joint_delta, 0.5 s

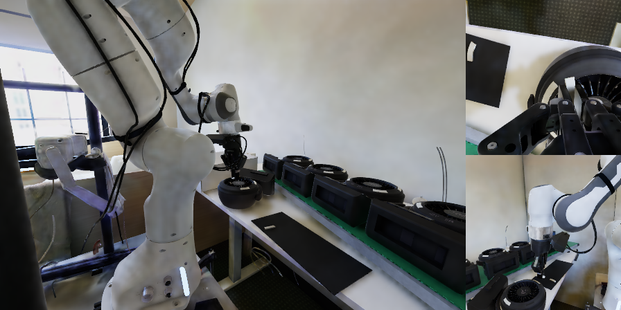R joints 23 -32 15 -164 1 136 22, 293 189 154, 11 -6 -99, -23 97 -9, 11. Camera -75 -438 381, 48 85 -20, 87 -49 1

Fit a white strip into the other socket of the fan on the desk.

R530604698568275520453489
